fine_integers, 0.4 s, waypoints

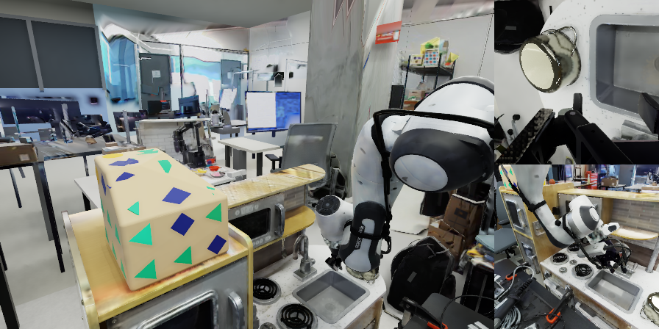R 600 -178 145, 13 -55 -82, 2 83 -55, 55. Camera 124 598 737, 78 -57 -27, -59 -81 0
59969,-17800,14547,-264,28791,-8737,5548

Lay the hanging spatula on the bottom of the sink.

57926,-14227,15929,-2074,29409,-6041,4981
